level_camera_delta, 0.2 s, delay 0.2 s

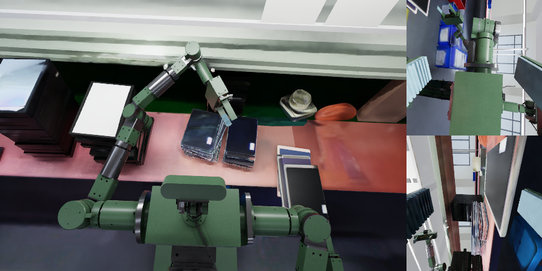R 547 1085 58, 3 1 100, 0 100 -1, 86. L 117 737 448, 47 28 -84, 7 -96 -28, 86. Camera 1176, 2 89 46, 100 -2 0

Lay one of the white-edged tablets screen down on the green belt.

R500500500 L538512488489499497499
